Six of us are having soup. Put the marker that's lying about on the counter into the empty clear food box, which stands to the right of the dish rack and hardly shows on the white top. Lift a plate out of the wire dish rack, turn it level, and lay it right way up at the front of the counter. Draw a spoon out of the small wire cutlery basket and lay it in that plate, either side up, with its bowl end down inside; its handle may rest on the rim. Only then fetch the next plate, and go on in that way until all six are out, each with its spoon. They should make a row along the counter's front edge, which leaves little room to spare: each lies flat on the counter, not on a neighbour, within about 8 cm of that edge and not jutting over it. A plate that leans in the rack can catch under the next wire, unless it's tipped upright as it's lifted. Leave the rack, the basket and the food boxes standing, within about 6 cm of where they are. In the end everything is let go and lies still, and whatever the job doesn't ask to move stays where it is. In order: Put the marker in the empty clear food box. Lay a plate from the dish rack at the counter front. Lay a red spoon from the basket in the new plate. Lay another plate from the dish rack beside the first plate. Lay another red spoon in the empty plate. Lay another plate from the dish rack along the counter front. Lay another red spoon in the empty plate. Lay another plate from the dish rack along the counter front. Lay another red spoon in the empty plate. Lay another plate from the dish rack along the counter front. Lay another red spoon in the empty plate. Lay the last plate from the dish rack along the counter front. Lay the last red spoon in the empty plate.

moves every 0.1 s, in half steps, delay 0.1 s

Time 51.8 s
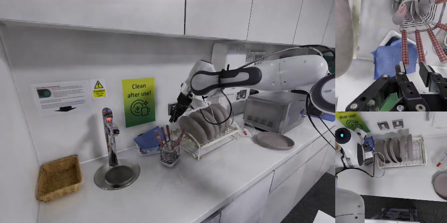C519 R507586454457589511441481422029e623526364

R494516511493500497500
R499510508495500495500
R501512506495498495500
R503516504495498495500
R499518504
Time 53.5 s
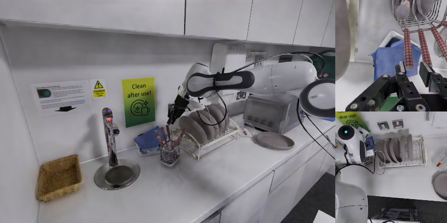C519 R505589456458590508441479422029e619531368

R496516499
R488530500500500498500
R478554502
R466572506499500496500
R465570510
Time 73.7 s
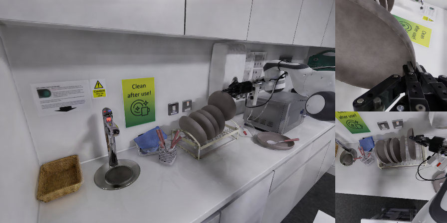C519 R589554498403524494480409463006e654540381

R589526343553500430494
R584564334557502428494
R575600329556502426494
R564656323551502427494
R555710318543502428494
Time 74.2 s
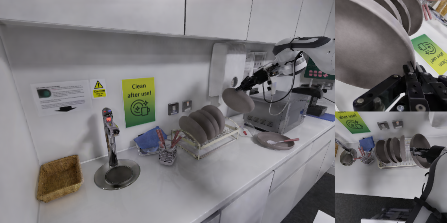C519 R602548481420560511449444435006e651517355

R551756319537500431494
R551780319535500431494
R549786319533498432494
R549776323535498431494
R548746340537496433494
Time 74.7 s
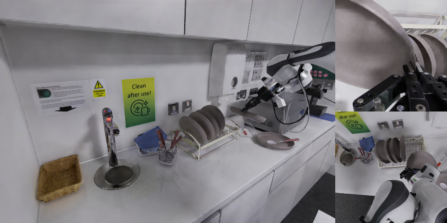C519 R607580461448579532433485427006e643506325

R546702363544496436494
R540656398538494449494
R536628425532494460494
R535600454522494472494
R533582478515494479494
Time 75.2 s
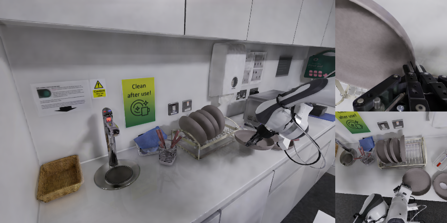C519 R610616441472584547433518428006e640506316

R530572495510494484494
R529566503506494487494
R524556508506494489494
R520546513506494489494
R516536513506494489494
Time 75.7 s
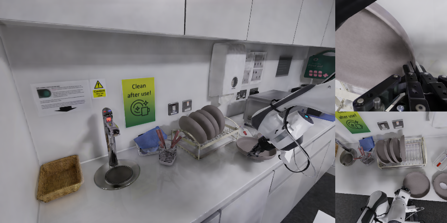C519 R613629438474583549434522428006e640506324

R516530513504494489494
R516520510504494487494
R517512507504496487494
R515506504504496489494
R514502502504496489494
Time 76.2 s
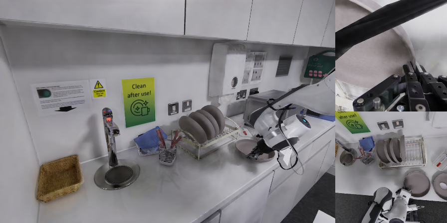C519 R613633440474583549435522428006e639507330

R516502499504496489494
R516502499504496489494
R514504498505496491494
R510504498503498493494
R506502499
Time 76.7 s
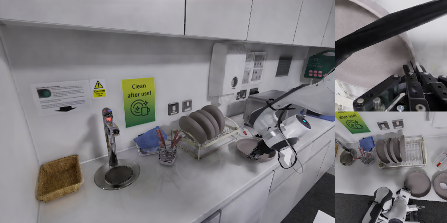C519 R615633440477583551436526427006e639507330

hold
hold
hold
hold
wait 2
R500500500498500500523
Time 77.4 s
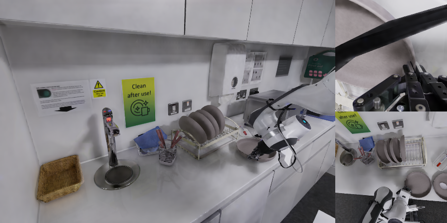C519 R615633440478583551437527427006e639507331

R500500500500500500523
R500500500498500500522
R500502498498500500513
R500502498498500502505
R499504496
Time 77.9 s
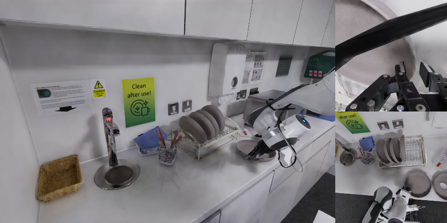C519 R615633441478583551437528427029e639507331

R499504494
R497504494
R497504494
R497502494
R497502494
R497500496
R502482488
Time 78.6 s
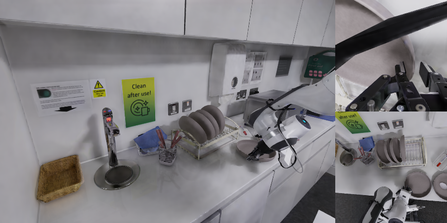C519 R615633440477583551437527427029e639507330

R509466480
R508436462
R507410446
R471398436502502502500
R436398432
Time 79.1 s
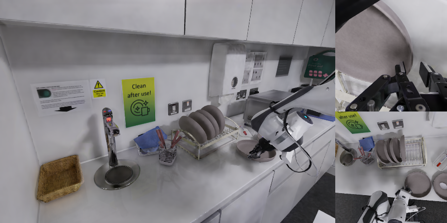C519 R615627438477584549437525427029e640507323

R391400433502506502500
R366406437502508502500
R355410447502510502500
R353412456500510500500
R349414469500512500500
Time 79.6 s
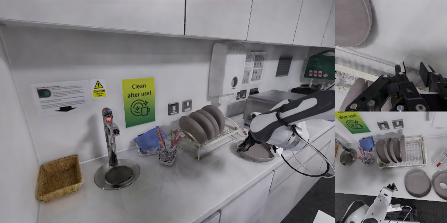C519 R590611427475583549434522428029e636508300

R343414482500512502500
R336418491500512502500
R331422498498512502500
R325426507498512502500
R322430514497512505500
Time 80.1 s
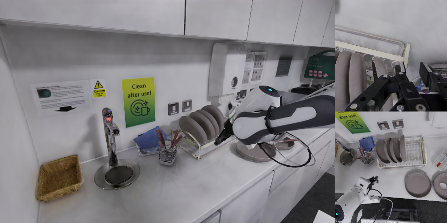C519 R559597421476583550429520433029e626513292

R316438527497514507500
R309444536495514509500
R304454551493514509500
R302458564492512512500
R308466579492514513500
